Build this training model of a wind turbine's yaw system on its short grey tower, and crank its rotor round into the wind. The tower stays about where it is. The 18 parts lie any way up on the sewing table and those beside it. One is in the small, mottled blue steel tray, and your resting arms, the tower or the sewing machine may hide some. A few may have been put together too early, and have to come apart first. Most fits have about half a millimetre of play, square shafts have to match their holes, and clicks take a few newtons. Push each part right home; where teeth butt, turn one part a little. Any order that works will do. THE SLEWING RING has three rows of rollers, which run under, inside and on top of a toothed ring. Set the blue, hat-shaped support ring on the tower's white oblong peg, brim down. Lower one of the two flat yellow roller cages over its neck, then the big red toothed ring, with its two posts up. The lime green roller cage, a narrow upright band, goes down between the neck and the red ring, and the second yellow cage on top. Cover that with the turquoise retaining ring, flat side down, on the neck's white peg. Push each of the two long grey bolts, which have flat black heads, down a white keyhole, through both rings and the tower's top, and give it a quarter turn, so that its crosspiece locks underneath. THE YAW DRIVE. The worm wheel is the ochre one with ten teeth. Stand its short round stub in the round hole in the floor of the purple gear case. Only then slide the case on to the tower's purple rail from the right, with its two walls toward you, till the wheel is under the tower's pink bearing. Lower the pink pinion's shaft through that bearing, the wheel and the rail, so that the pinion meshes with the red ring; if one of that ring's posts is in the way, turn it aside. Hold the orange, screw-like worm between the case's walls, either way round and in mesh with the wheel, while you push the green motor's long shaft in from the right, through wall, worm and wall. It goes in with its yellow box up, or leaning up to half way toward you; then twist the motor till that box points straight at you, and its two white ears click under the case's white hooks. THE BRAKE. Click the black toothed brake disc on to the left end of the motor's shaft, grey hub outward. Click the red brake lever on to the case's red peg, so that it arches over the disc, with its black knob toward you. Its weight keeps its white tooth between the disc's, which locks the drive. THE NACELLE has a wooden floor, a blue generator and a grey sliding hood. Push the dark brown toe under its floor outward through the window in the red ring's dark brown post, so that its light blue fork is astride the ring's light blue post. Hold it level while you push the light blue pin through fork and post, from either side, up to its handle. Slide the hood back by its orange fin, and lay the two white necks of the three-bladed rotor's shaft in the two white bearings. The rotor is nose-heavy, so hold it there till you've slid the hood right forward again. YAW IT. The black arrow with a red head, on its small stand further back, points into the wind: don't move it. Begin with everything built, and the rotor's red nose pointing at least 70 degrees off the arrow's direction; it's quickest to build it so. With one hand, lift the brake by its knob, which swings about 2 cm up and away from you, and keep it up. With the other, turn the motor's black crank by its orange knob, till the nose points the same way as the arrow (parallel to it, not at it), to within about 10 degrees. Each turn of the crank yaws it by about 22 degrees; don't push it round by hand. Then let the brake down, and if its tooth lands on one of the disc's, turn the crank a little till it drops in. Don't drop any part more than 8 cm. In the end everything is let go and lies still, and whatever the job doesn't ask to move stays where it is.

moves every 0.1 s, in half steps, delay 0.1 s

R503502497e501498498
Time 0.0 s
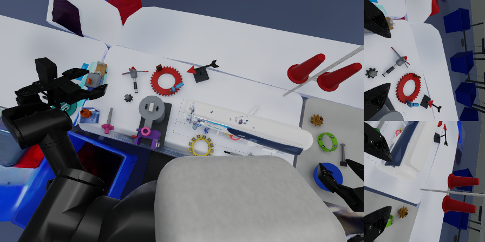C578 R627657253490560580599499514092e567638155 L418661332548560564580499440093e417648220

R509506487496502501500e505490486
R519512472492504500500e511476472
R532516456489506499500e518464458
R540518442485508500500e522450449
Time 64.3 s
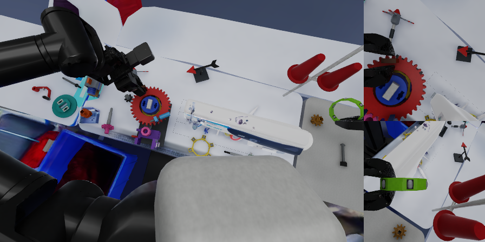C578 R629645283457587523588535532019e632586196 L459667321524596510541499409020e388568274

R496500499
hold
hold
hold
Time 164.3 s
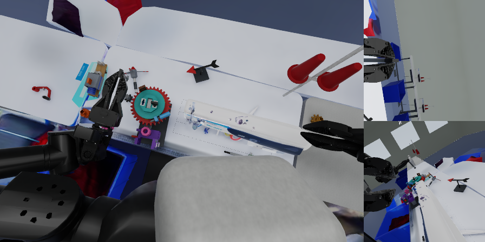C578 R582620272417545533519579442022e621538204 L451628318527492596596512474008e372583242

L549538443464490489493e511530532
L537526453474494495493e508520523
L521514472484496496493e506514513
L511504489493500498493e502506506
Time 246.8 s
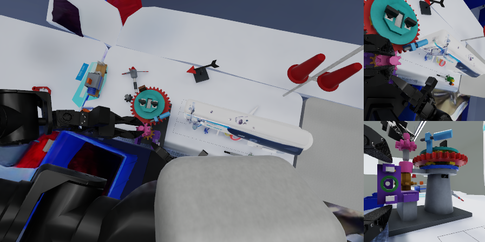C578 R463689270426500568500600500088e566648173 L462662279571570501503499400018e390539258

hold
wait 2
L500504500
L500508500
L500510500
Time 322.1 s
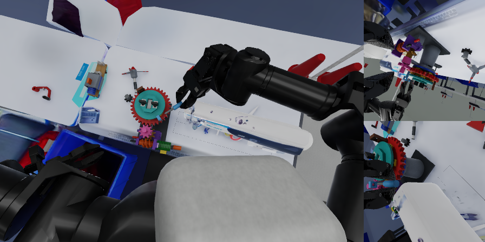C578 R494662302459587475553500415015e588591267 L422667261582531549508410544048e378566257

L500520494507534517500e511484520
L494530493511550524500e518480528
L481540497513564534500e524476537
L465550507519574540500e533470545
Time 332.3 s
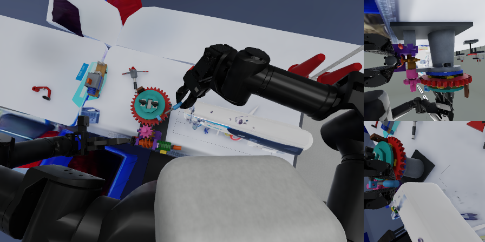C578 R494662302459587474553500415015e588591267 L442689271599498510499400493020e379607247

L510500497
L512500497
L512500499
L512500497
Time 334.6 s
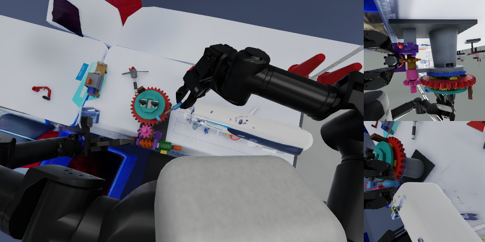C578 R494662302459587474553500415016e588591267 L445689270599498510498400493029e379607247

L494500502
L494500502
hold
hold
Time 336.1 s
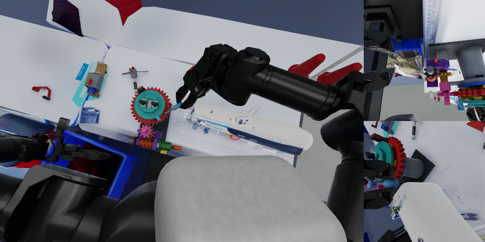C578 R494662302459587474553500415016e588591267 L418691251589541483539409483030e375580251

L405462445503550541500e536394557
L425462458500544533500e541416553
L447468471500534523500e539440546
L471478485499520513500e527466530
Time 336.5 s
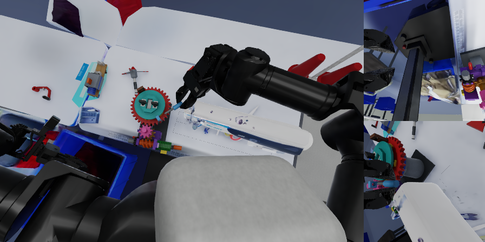C578 R494662302459587474553500415016e588591267 L399685241565564458554423466030e381561260

L490492492499508504500e512488513
hold
hold
hold
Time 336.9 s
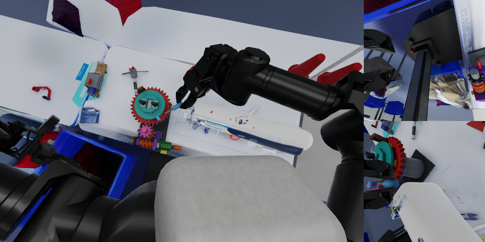C578 R494662302459587474553500415016e588591267 L396683239560566454555425463030e384558264

hold
L494504500501504502500e501500502
L464518497503512512500e504504507
L423534498506524523500e506508513
L381544503507536533500e507512519
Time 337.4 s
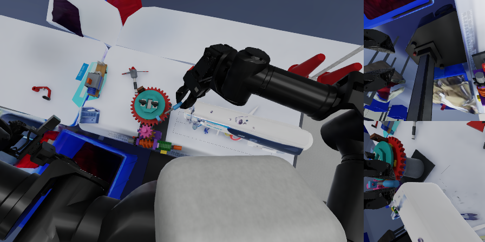C578 R494662302459587474553500415016e588591267 L391685239553570452556429458030e384558265

L347550518511546541500e511518524
L320550540516556545500e512522530
L301542567519564547500e515526531
L295532600521572548500e515532531
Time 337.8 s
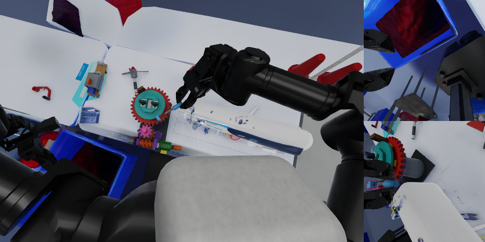C578 R494662302459587474553500415016e588591267 L358695244511585448554451431030e386562269

L303522637526578545500e516536531
L329514667527582538500e516540531
L358506689528584534500e515544527
L399502703526584526500e515546525
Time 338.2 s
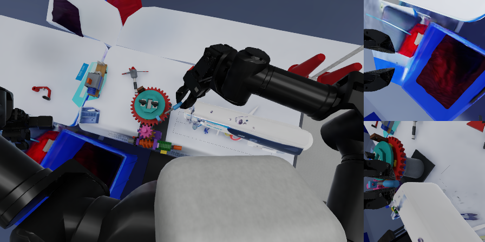C578 R494662302459587474553500415016e588591267 L320700273459588475515479403030e389569275

L439500700524582521500e514546521
L476502691523578515500e513544517
L507506666517570510500e509542512
L524506638514560507500e508538508
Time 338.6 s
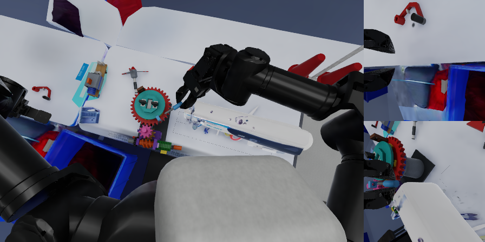C578 R494662302459587474553500415016e588591267 L309700313446582519460494409030e392577279

L533508607511550501500e508532506
L530506573506536500500e505524505
L517504541504522501500e502514501
L507502519502508501500e500506500
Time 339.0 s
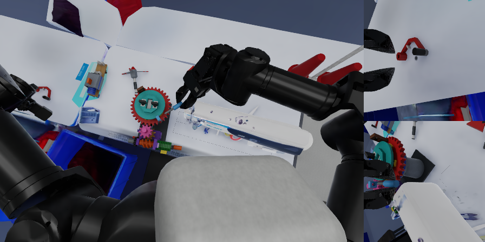C578 R494662302459587474553500415016e588591267 L315701333455579541433499426030e393583280

hold
hold
hold
hold
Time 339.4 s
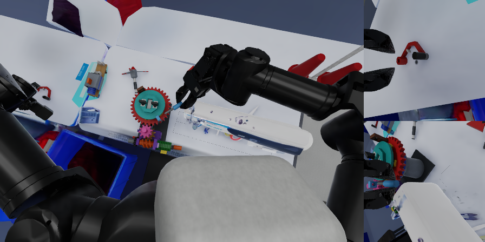C578 R494662302459587474553500415016e588591267 L315702335455579542431500427030e393584280

L489512507500500500511
L485524512500500500511
L485526514500500500508
L490520511
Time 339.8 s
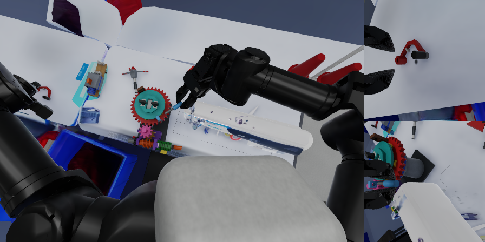C578 R494662302459587474553500415016e588591267 L313704336455579542431500427039e393589279

L490516509
L491516506
L493512506
L496510507
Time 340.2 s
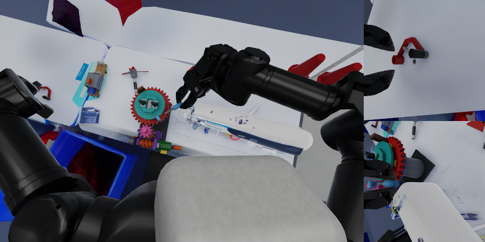C578 R494662302459587474553500415016e588591267 L311707338455579542431500427040e393596278

L498508507
L497508505
L497510505
L497510505
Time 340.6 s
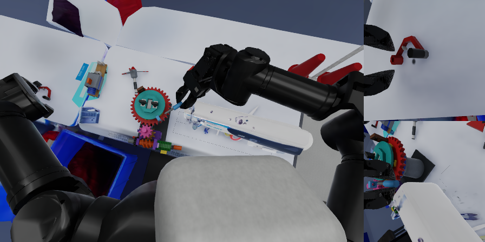C578 R494662302459587474553500415016e588591267 L310709339455579542431500427040e393600277

L499508504
L501504502500500500468
L502502501500500500468
L502500501500500500476
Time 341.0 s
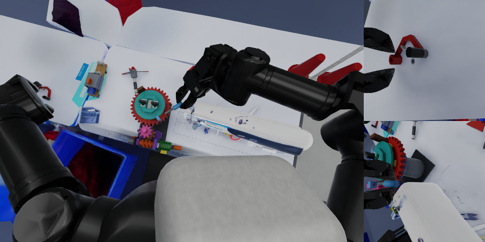C578 R494662302459587474553500415016e588591267 L310710339455579542431499427028e394603276

L502500501500500500488
L502502501500500500488
L502500499500500500488
hold
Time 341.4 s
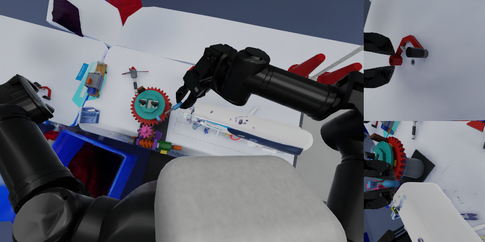C578 R494662302459587474553500415016e588591267 L310710339455579542431500427022e394603276

hold
hold
hold
L498498501e499500498
L498490501499500496490e496492499
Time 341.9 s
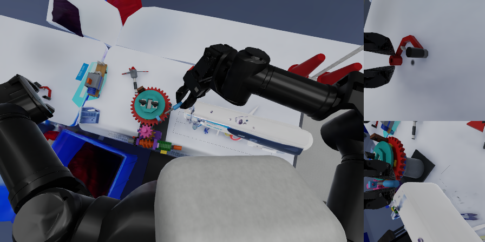C578 R494662302459587474553500415016e588591267 L310710339455579542431500427022e394602276

L498478499498498492490e489478499
L496462499499496490490e485464500
L495454495501494487490e481454497
L499452482498494484490e477448492
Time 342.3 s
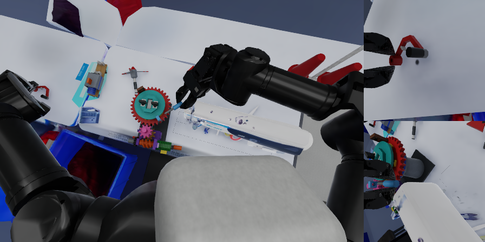C578 R494662302459587474553500415016e588591267 L310706338459582540432503426022e392598275

L504454470496492478490e473446484
L514458461497490474490e471448477
L525464452498490469490e469450469
L544474441497490466490e467456463
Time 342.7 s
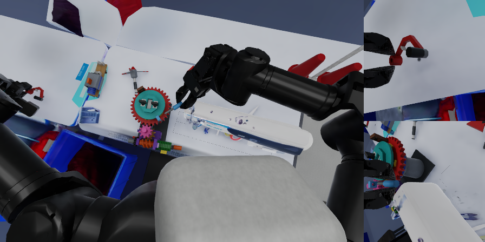C578 R494662302459587474553500415016e588591267 L313698331472589535437511423022e386588272

L561484432494492462490e468462459
L583496430495492458490e471476454
L597504435496494455490e473488453
L614510439496496453490e476500455
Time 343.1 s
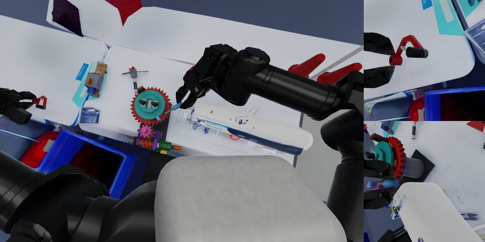C578 R494662302459587474553500415016e588591267 L328696316496595529446523419022e381581264

L624508446496500453490e480508458
L633506454496502453490e484514463
L631502465496504455490e488520470
L625500471497506459490e491522475
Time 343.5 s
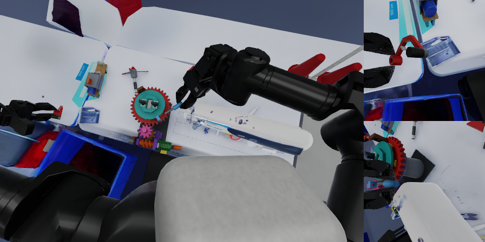C578 R494662302459587474553500415016e588591267 L353698304528593525455535418022e377582256

L611496481499508465490e495520481
L594492487499508473490e496516486
L569490494501504479490e498510492
L542492495501502487490e498508494
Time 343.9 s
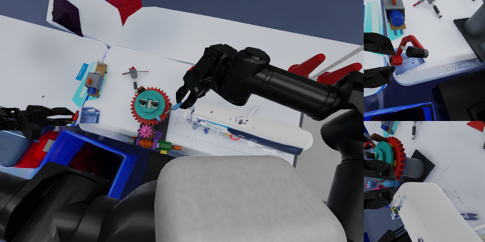C578 R494662302459587474553500415016e588591267 L374698299549585521459543419022e376586253

L515498500e499506498
hold
hold
hold
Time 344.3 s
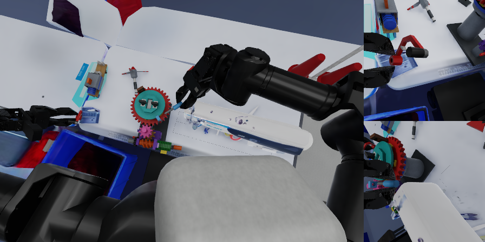C578 R494662302459587474553500415016e588591267 L377697299552583521461545420022e375586252

hold
L508504498499502498490e499508498
L534512489498502492490e499512496
L568520484498502484490e501512496
L599526469496502478490e500514492
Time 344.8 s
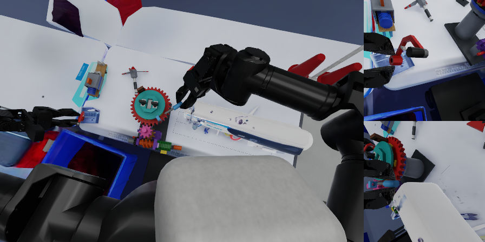C578 R494662302459587474553500415016e588591267 L382698298555581519461545420022e375587251

L622528459495502472490e499516488
L635522446494502469490e497518482
L636512445494500469490e496516478
L633498446494498470490e495510474
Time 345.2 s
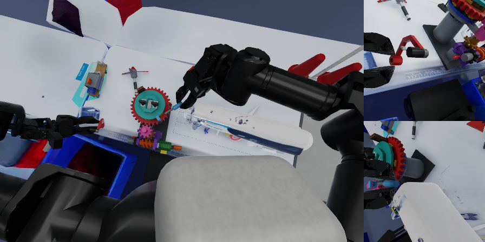C578 R494662302459587474553500415016e588591267 L405703289569570516469549418022e375590249

L621488449494494470490e494508470
L612480454495492472490e494506470
L593476459496494476490e494502477
L564478475498496484490e496500485
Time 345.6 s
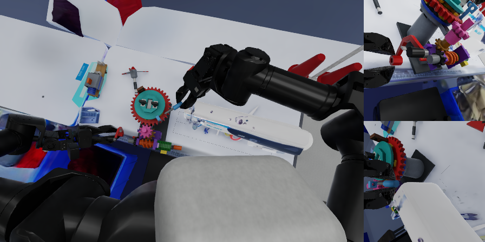C578 R494662302459587474553500415016e588591267 L428701279581557516482550416022e374592245

L538486486499498490490e497498490
L517492495e499498496
L504496501
hold
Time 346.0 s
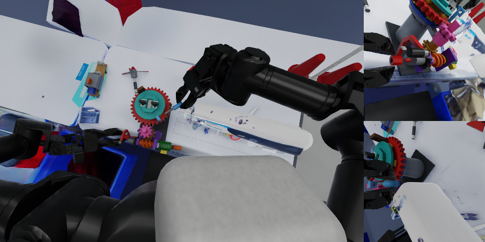C578 R494662302459587474553500415016e588591267 L434699276584552517486551415022e374592243

hold
L503498503
L503498503
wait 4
L506502500502500501490
L513502501
L513502494
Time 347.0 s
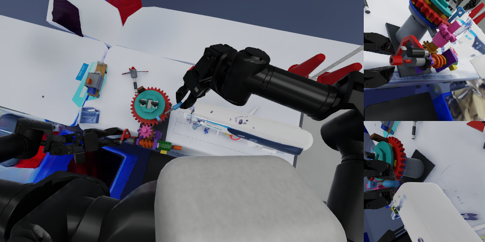C578 R494662302459587474553500415016e588591267 L435699277583552518486552416022e374592244

L509502495502500499490
L508502498
L507500496
L506500498
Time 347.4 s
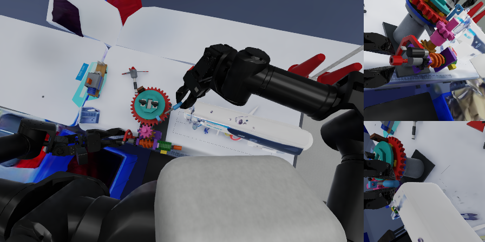C578 R494662302459587474553500415016e588591267 L437699277584552518486553416022e374591244

L506500498
L506502498
L507500496
L507500496e501494510
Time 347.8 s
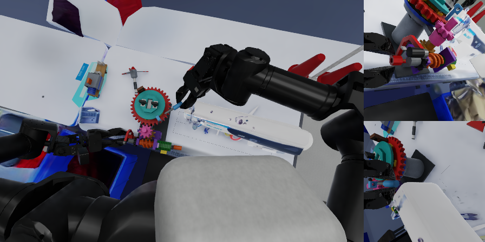C578 R494662302459587474553500415016e588591267 L438699277584552519486553416022e374591245

L507500496
L505500497
L503500497
hold
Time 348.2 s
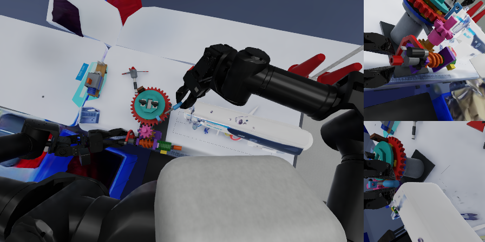C578 R494662302459587474553500415016e588591267 L439699276583552518486553416022e374590246

hold
hold
L512500497
L522500496
L524500496
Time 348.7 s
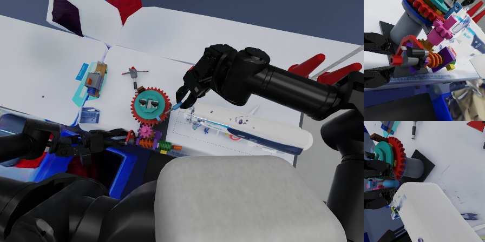C578 R494662302459587474553500415016e588591267 L441699276583552519486553416022e374590246

L517500495
L514500496e496502485
L510500497
L510500497
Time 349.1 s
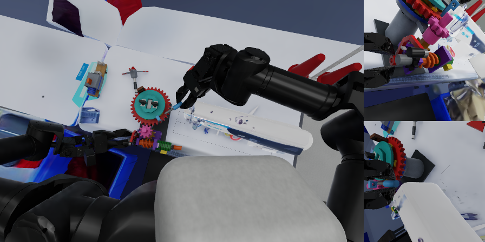C578 R494662302459587474553500415016e588591267 L444699275584552518486553416022e374590245

L510500497
L510500497
L510500497
L508500498
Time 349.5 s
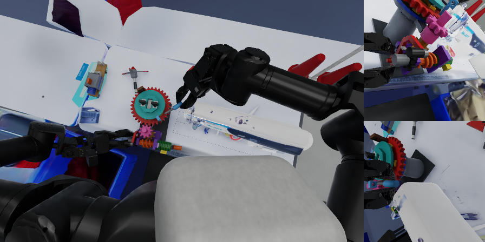C578 R494662302459587474553500415016e588591267 L446699275583552519486553416022e374590244

L506500498
L506500498
L506498498
L506498498
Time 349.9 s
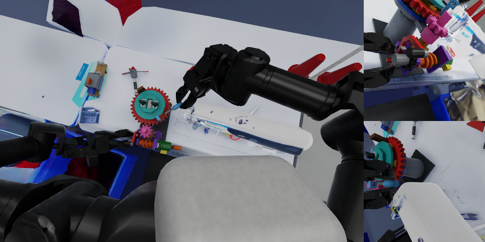C578 R494662302459587474553500415016e588591267 L446700275583552519486553416022e374590243

L506498498
L506500498
L506500498
L506498498
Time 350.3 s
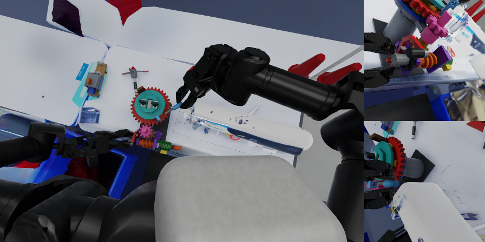C578 R494662302459587474553500415016e588591267 L446700275583552519486553416022e374590243

L506498498
L506498498
L506498498
L506500498
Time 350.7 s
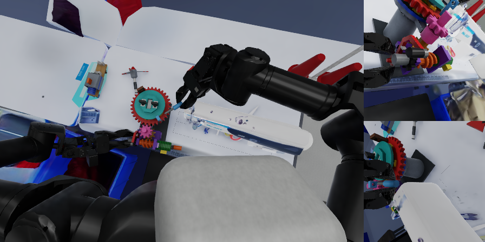C578 R494662302459587474553500415016e588591267 L446700275583552519486553416022e374590243

L504498499512502499490
L502498499524504498490
L502498499516502498514
L502500499504500499508
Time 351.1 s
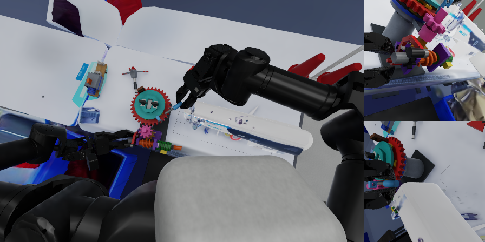C578 R494662302459587474553500415016e588591267 L446699275584549523485561422022e373591241

L502500499500500500506
hold
hold
hold
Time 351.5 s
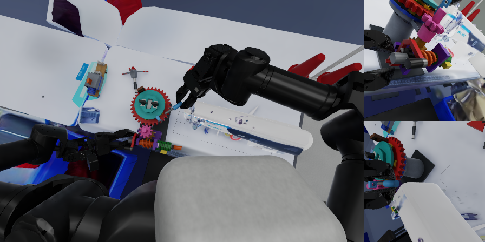C578 R494662302459587474553500415016e588591267 L446699275584549523486561422029e373592241

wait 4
L496498499e499502496
L487492499499500498500e498502486
L472482497501500496500e495502474
L453476496e494498462
L436474494e494492454
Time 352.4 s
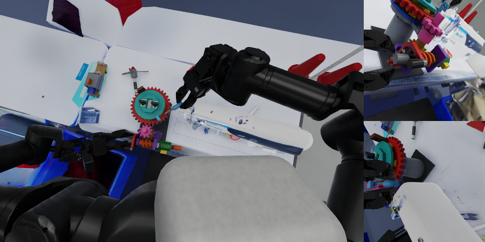C578 R494662302459587474553500415016e588591267 L443697274585547522486562422029e373591237

L423472491501498504500e494486454
L421472490502496506500e495482458
L431474489500498506500e497480466
L454482491e499488480
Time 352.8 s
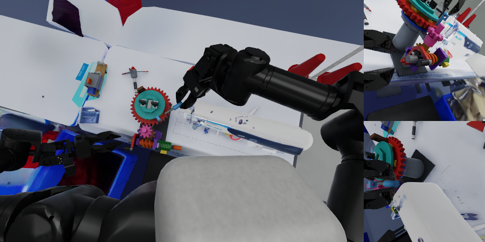C578 R494662302459587474553500415016e588591267 L429691272584549523486561422029e372589229

L479492499e500494492
L494498500
hold
hold
